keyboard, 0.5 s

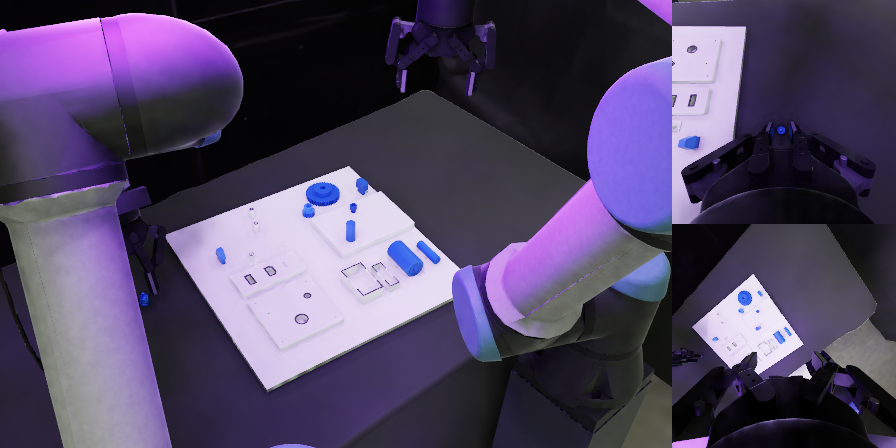R 140 514 893, -2 100 1, 100 2 -7, 85. L -307 803 783, 26 87 -41, -85 0 -53, 26. Camera 835, 0 65 76, 100 0 0

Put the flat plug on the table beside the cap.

L> r4
